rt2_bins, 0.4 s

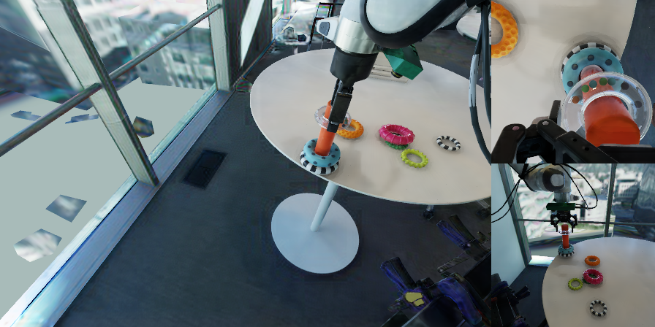R 580 118 152, 0 0 -100, -67 74 0, 87. Camera 282 515 499, 59 -32 -74, -48 -88 -1

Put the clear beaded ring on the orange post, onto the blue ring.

0 129 128 144 128 128 128 0
